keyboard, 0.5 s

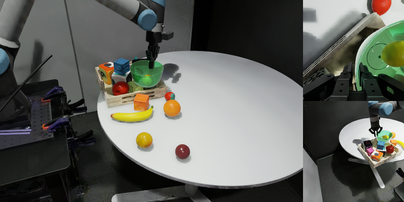R 2 579 1104, -8 97 -21, -34 -22 -91, 10. Camera 699, 0 58 81, 100 0 0

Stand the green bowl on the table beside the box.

> d8 r23 s11 x10
